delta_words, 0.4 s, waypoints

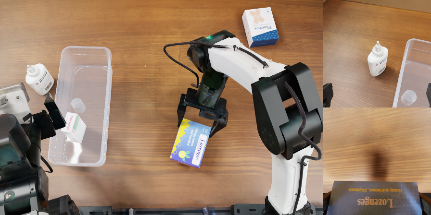R 99 850 225, -22 81 -54, 95 6 -31, 78. L -284 701 236, -25 49 83, 96 0 29, 95. Camera 904, 1 95 31, 100 -1 0

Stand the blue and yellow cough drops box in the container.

R left 100 up 105 away 45 tipaway 24 ccw 21 tipleft 14 close 5 L right 0 tipaway 0 open 1
